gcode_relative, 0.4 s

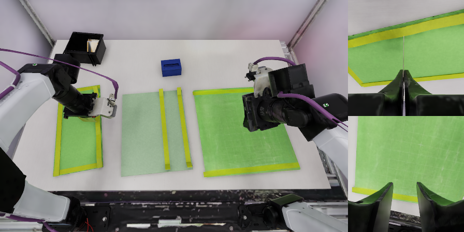R 260 -232 170, 50 14 -86, 27 -96 0, 35. L 321 311 94, 8 -13 -99, -99 8 -9, 0. Camera 3 8 709, 45 -1 -89, -1 -100 1

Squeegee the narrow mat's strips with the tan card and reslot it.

T1 G91 G1 X0.0 Y0.0 Z0.0 A0.0 B0.0 C0.0 S36.3
T2 G91 G1 X4.8 Y-2.8 Z-2.4 A-0.2 B-0.2 C-3.9 S0.0
